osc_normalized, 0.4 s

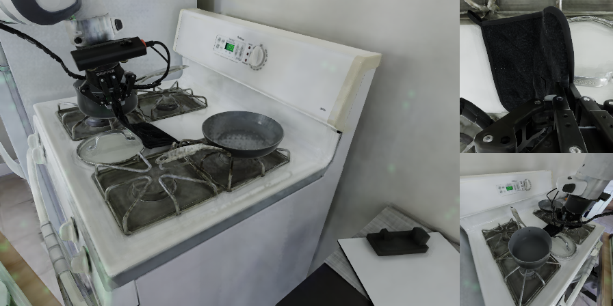R 415 145 107, 14 -4 -99, -95 29 -15, 9. Camera 68 -461 420, 68 50 -55, 62 -78 6

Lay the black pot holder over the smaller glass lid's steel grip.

[-0.298, 0.090, -0.125, 0.001, 0.001, -0.047, 1.00]
